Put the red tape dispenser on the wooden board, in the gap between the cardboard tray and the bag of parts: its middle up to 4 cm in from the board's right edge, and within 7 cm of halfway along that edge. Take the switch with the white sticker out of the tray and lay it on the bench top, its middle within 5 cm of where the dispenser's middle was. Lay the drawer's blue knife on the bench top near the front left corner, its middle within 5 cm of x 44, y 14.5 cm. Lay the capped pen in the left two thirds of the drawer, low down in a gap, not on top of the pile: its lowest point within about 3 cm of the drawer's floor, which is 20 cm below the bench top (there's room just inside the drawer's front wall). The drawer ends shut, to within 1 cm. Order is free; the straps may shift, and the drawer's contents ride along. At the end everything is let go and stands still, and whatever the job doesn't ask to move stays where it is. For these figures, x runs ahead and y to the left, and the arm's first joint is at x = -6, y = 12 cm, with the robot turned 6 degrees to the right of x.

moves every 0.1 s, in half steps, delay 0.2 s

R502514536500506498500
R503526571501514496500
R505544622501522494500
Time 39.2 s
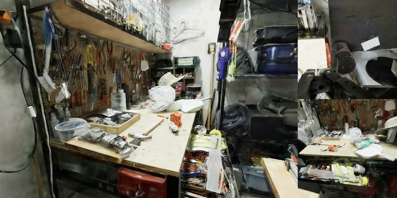C511 R534488315482598489462483409087e664432302

R506556656503528493500
R506562673504528491500
R506564676504528491500
R506564676504528491500
R506564674504528491500
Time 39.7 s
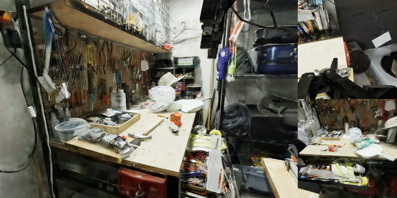C511 R536497337485598491447485416087e659430303

R506564676504528489500
R505562677504528489500
R501560678504528489500
R499558680502528489500
R497558682502528489500
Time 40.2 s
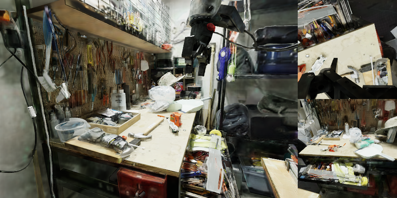C511 R538509369488599496431489429087e646425307

R498558684501530487500
R498558686503530487500
R496558687503530487500
R496562687503532487500
R496566687503534487500
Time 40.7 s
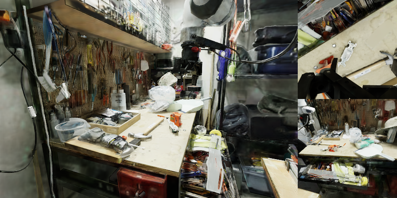C511 R540521400493600498418493443087e628423321

R494578677503534487500
R494588667502534489500
R492586635502528491500
R487580605501524496500
R485550566500516498500
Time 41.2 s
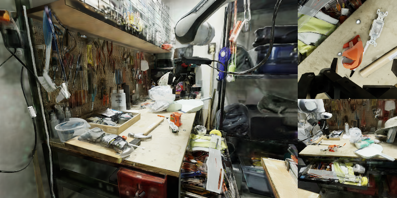C511 R542535429498600500408498460087e611428338

R485522538500510500500
R488500521500506502500
R490490512
R492488510
R493490508
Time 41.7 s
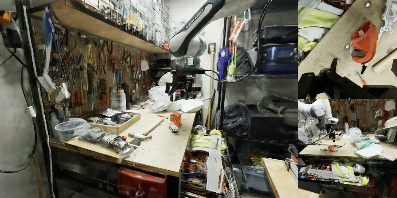C511 R541544439501600500406501466087e603433347

R497494505
R499498504
hold
hold
hold
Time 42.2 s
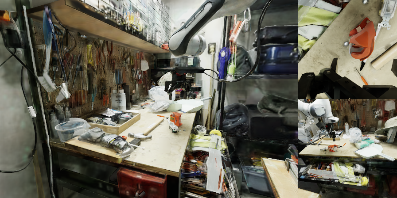C511 R540543440499600501405500468087e603433347

hold
hold
hold
hold
hold
R501498496
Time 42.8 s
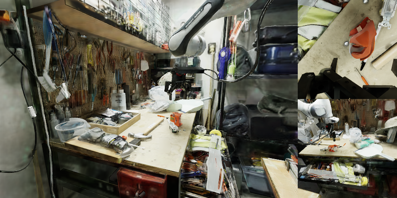C511 R540543440499600501405500468087e603433347

R497530495498496498500
R490562492500492498500
R486590491500488500500
R482606494500484502500
R485604495503486504500
R491594498503490504500
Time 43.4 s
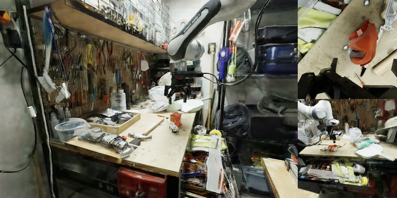C511 R539551439501600499406501466087e600435349

R496578499505492503500
R498568500505494503500
R498544500505494505500
R498524498503494505500
R498508498503494505500
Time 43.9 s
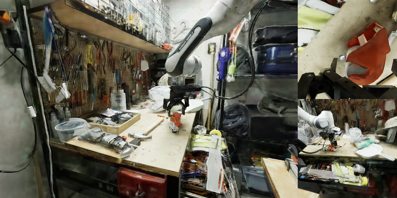C511 R538567439502600498407501464087e595441354

R498500498503494505500
R498498498505494505500
R498498498505494505500
R501498496503496504500
R505498493
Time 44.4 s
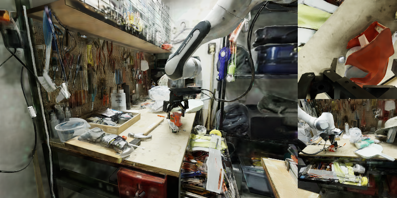C511 R537569439501600499407501463087e594442355

R505496493
R503494495
R501494496
R502496498
hold
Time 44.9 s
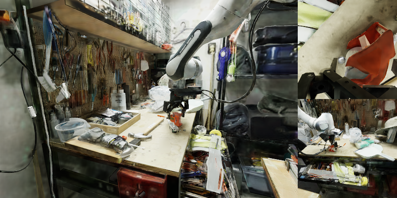C511 R537569439500600500408500461087e595441355

hold
hold
hold
R500502500500500500460
R500502500500500500460
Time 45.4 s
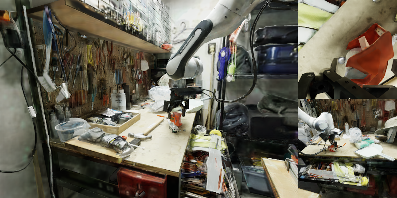C511 R538569439500600500408500461087e595441355

R500502500500500500460
R500502500500500500460
R500500500500500500460
R500500500500500500460
R500464500500500500460
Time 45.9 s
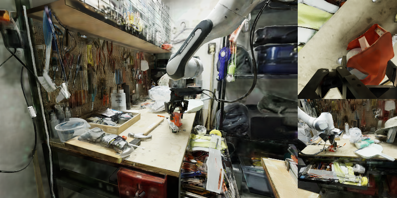C511 R538569438500600500408500462061e595440354

R498428500500500500460
R474394483500492500490
R451368463500486498490
R417386436499474496490
R392412416499466494490
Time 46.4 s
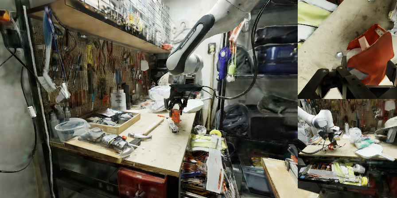C511 R536561438498600500408498460061e597438352

R380444407500460492490
R377466409500460492490
R376480414502458491490
R375486420502458491490
R374498424502460491490
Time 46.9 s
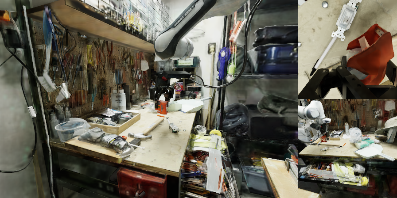C511 R513547420496600499419496442061e596435345

R370508427502460491490
R368522428504460491490
R364530428504460491490
R367536432504462491490
R370536437504464491490
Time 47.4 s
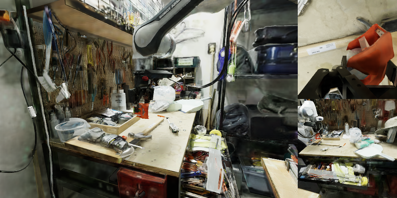C511 R489547401496600499437496423061e588439343

R392532455504470491490
R412526469504476491490
R443516492504486491490
R469508509505492493490
R485502515505496493490
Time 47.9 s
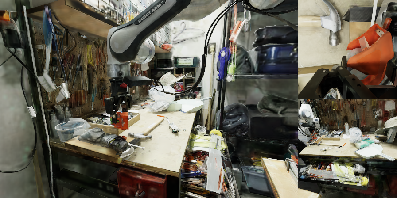C511 R469552387497600498453496412061e577447343

R494500518505498493490
R497498515505498493490
R499500515505498493490
R497502513505498493490
R496502509
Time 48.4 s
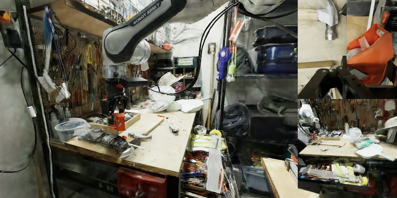C511 R467553387498600498455497411061e574450344

R495502505
hold
hold
R502498498
R504498497
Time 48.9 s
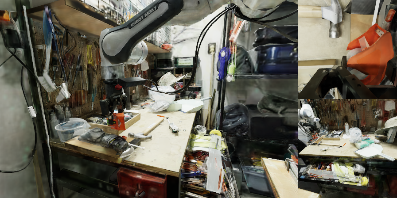C511 R466553389500600500456500410061e573452344

R504498497
R504498499
R504498499
R504498499
R504498497
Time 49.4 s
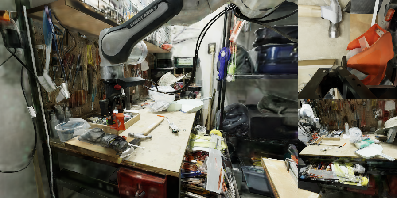C511 R466553388500600500456500410061e572452344

R504498497
R504518501
R505538503
R505550505
R501556506
R495554505
R493548506
R491534504501500506490
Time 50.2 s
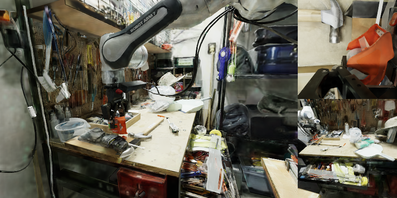C511 R468558389503600499455500410061e572453344

R491522504501500506490
R491512504501500506490
R493508504501500506490
R493508504501500506490
R495508503
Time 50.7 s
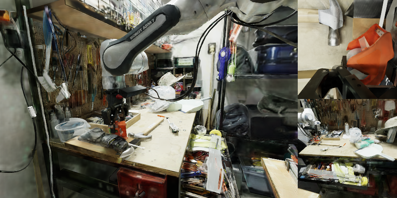C511 R468562389502600499456500410061e570455345

R498506502
R500504502
hold
hold
hold
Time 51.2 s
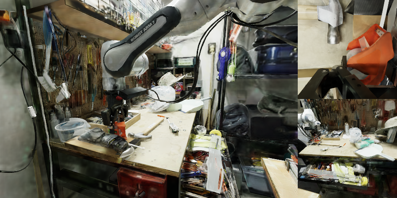C511 R467563389500600500455500410061e570455345

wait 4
R490492500
R480486504
R475492507
R469502509
R475506507
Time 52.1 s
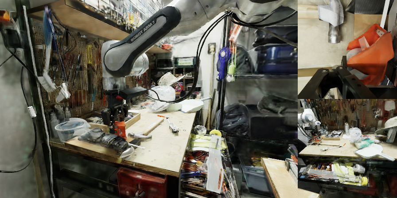C511 R466563390500600500455500411061e570455345

R480508504
R486504503
R488500502
R490500502
R492500502
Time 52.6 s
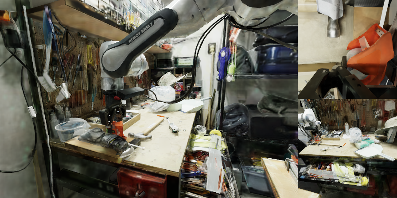C511 R464563391499600500455500411061e569457346

R494500501
hold
hold
hold
hold
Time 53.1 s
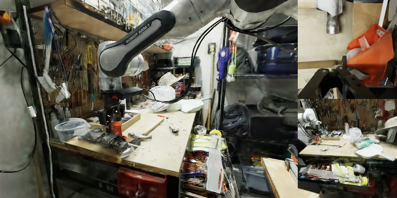C511 R463563391500600500455500411061e568459346

hold
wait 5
R504500497500500500515
R504498497500500500515
R504498497500500500515
R504498497500500500510
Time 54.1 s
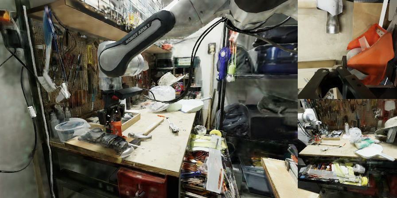C511 R462563391500600500456500410063e568459346

R502466500
R502434502
R492404530504494507500
R482382559506486517500
R472402598509478525500
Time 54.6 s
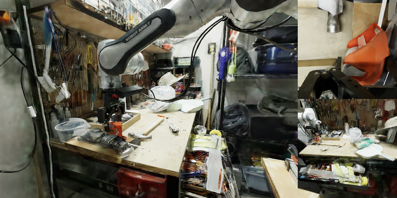C511 R462560391499600500456500410076e569458347

R466432628511474532500
R455472644512472538500
R447502648511470543500
R442524641509472541500
R438534634509474541500
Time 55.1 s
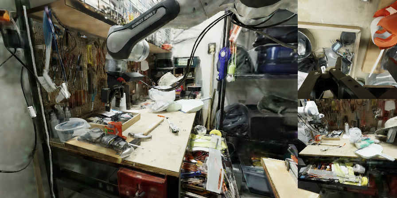C511 R458545410483598506470500405076e573456351

R440532611505480536500
R443526590504484530500
R455512558503490522500
R462500535503496516500
R469492519502498512500
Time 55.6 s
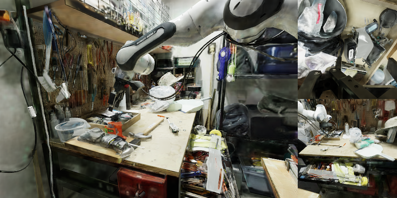C511 R452551431464593506484500401076e573465361

R476488511502500508500
R480490510502500508500
R484494512501502506500
R486498511
R491500508
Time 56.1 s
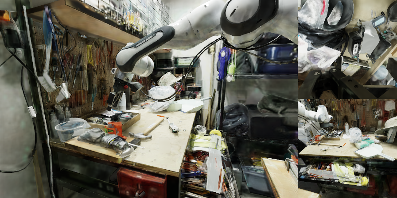C511 R449551433460591506486500401076e572469363

R495502505
hold
hold
hold
hold
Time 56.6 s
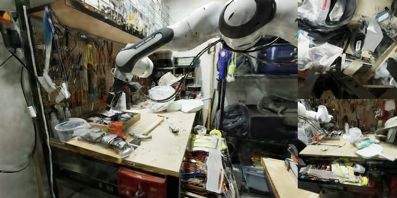C511 R447551434458591507485500401076e572470364

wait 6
R500524502500498500460
R499552506500498500460
R493570508500498500461
R484578510500498500470
R475572509500498502480
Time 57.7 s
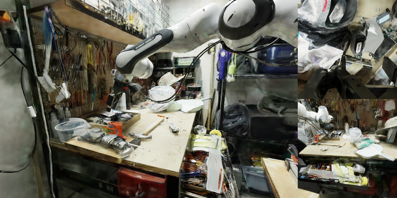C511 R448554434459591506485500401059e571472364

R468562511500498502489
R471538510
R475520507
R481506506
R486500503
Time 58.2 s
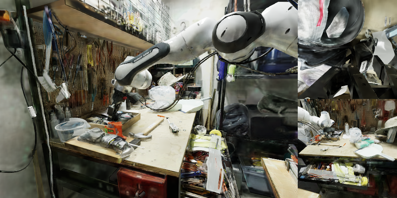C511 R446566435459591505486499401033e569480366

R490498502
R492502500
R496504499
R498506498
R502504502
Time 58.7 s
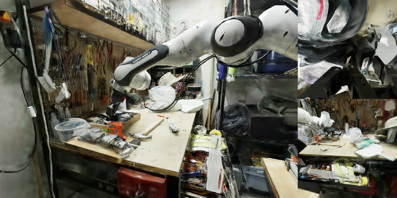C511 R444566436457590505486499401033e568483366

R505502503
R505500503
R504498501
hold
hold
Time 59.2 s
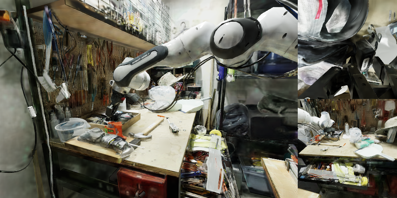C511 R444566436458591505486499401033e567484366

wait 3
R504500499500500500466
R504500499500500500466
R504500499500500500469
R506500499500500500476
R518474496500500500477
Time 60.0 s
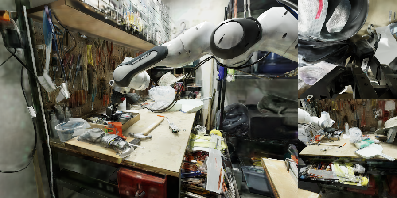C511 R444566436458591505487499401023e567483366

R529448494500500500477
R543418491
R552396487
R551402481
R548418476
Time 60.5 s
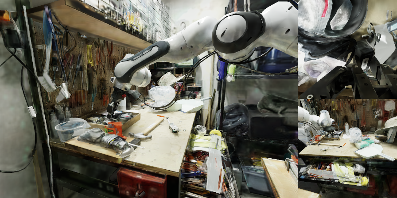C511 R446561436458591506486500401023e569479365

R535452474
R525478474
R515496476
R508500482
R503498485
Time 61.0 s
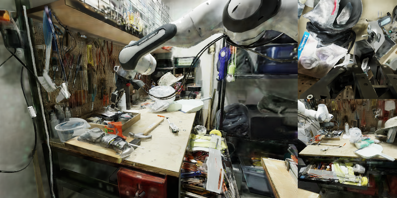C511 R452548436459591507486502401023e574466364

R501494487
R500492490
R499492494
R500494498
hold
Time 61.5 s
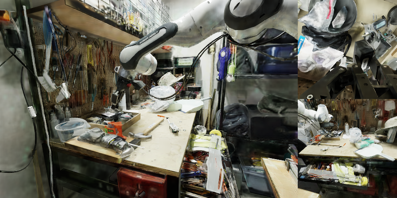C511 R453549434459591505486500401023e575465364

hold
R496502503
R496502503
R496502501
hold
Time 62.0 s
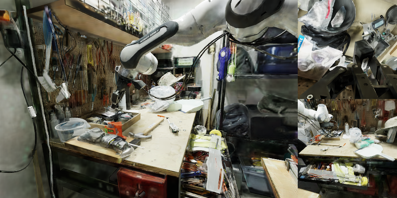C511 R453548433458591505487499401023e576464363

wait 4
R533500503500518500490
R571500506500536500490
R622498507500558498490
R664492504499574496490
R691486497499582496490
R704482488497586496490
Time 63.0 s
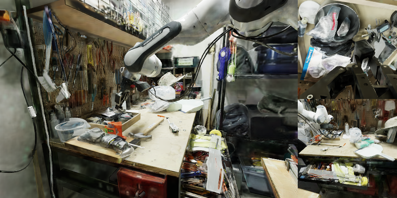C511 R460550437458590513470500405023e579458361

R707480483497588496490
R707482481497588496490
R700482480500588498490
R694484480500586500490
R688488479498588502490
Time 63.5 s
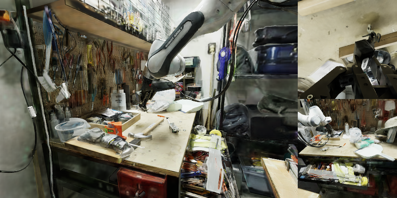C511 R494549440472591532426501433023e588441348

R684490480499588504490
R671508478499578504490
R662526474498568502490
R631556464498546500490
R604576460500526500490
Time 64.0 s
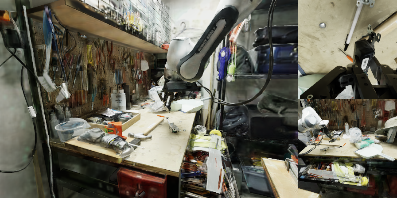C511 R528550440491590542402500480023e598432339

R564570464500512502490
R537560474500506502490
R516544490
R505536503
R498522511
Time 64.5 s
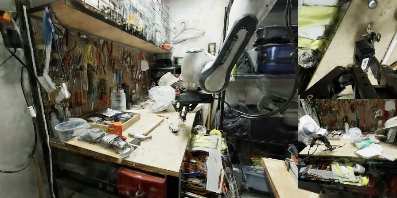C511 R545563433497591541400499494023e601431339

R497512513506502499490
R497502513506502499490
R497498513
R497498513
R497498513
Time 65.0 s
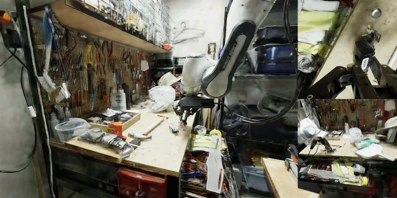C511 R546567432497591541400499495023e598432340

R497496513
R497496513
R496496509
R497498507
hold
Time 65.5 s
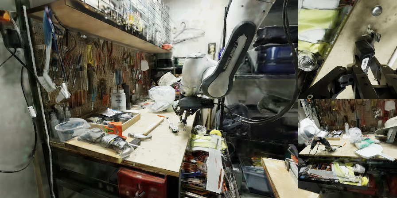C511 R546567433497591542400499495023e598433340

hold
hold
hold
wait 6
R502498498500500498515
R502498498500500498515
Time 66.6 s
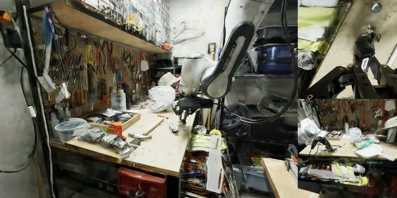C511 R545567434498590543400499495023e597433340

R502496498500500498515
R502496498500500498508
R504462481491486496500
R507426466482472492500
R511420436479446486500
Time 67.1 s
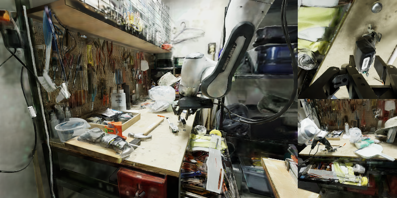C511 R545566434498590543400500495038e598432339

R518422410480426484500
R528456382484412483500
R538486359486406481500
R540506351488402480500
R542512350490400480500
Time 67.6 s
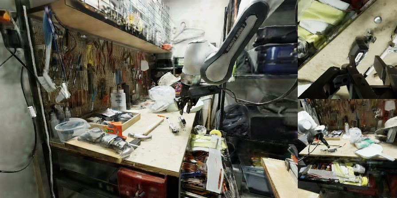C511 R546556424495594534409510459037e612427335

R539512355490398480500
R535512358490398480500
R530526369492402481500
R526540382492406483500
R516586409496430491500
